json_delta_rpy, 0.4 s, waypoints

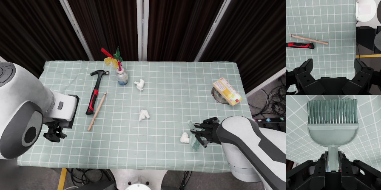R 374 -241 169, 29 52 -81, -87 49 0, 20. L 327 253 301, -3 0 -100, -100 0 3, 85. Camera 206 -22 896, 39 3 -92, 8 -100 1

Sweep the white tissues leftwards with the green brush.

{"right": {"position": {"x": 8.4, "y": 26.7, "z": -43.8}, "rotation": {"roll": -0.1, "pitch": -0.2, "yaw": 0.6}, "grip": 0.00}}
